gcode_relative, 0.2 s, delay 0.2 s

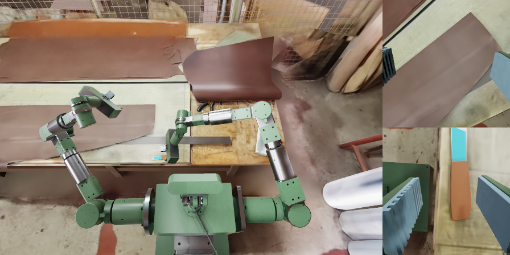R 304 133 69, -3 31 -95, 100 9 -1, 47. L 458 365 332, 56 -3 -83, -53 -78 -33, 86. Camera -118 14 1136, 48 -1 -88, -1 -100 0

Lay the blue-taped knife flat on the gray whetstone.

T1 G91 G1 X4.2 Y-0.6 Z-18.4 A0.0 B0.0 C0.0 S45.8
